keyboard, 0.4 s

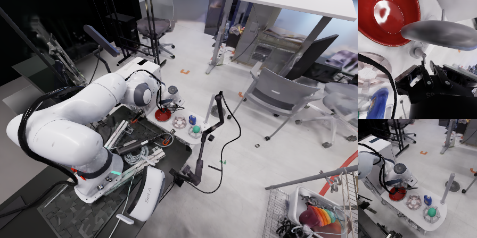R -14 964 831, 7 91 40, -5 -40 92, 24. Camera 1035, 1 83 56, 100 -1 0

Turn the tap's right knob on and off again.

> a3 r2 w6 q5 l2
